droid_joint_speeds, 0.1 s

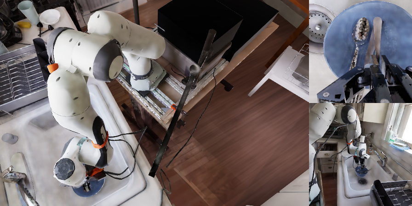R joints 19 40 1 -118 -14 162 47, 560 200 -89, 10 -3 -99, 22 97 -1, 12. Camera 358 475 918, -30 -31 -90, -72 70 0

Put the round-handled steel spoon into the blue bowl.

[0.01, 0.11, 0.00, 0.10, 0.02, 0.00, 0.02, 1.00]
